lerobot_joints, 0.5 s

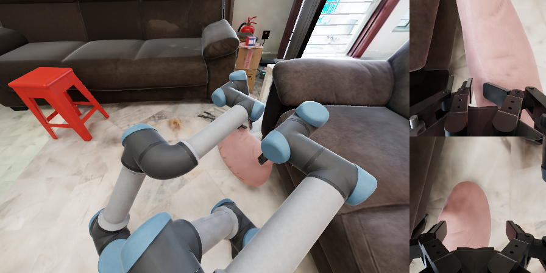R joints -235 -127 115 -83 -80 103, 287 -349 369, 18 4 -98, -38 92 -3, 85. L joints -231 -50 46 -92 -111 119, 533 -333 317, -22 -30 -93, -18 95 -26, 18. Camera -70 -55 914, 68 -4 -74, -7 -100 -1
{"right_j1.pos": -234.7, "right_j2.pos": -126.9, "right_j3.pos": 115.3, "right_j4.pos": -82.5, "right_j5.pos": -79.8, "right_j6.pos": 102.7, "right_grip.pos": 100, "left_j1.pos": -230.6, "left_j2.pos": -49.8, "left_j3.pos": 46.3, "left_j4.pos": -92.1, "left_j5.pos": -110.9, "left_j6.pos": 119.1, "left_grip.pos": 21}

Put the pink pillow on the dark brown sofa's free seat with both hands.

{"right_j1.pos": -234.7, "right_j2.pos": -126.9, "right_j3.pos": 115.3, "right_j4.pos": -82.5, "right_j5.pos": -79.8, "right_j6.pos": 102.7, "right_grip.pos": 100, "left_j1.pos": -230.0, "left_j2.pos": -53.4, "left_j3.pos": 50.4, "left_j4.pos": -90.2, "left_j5.pos": -109.7, "left_j6.pos": 118.9, "left_grip.pos": 4}
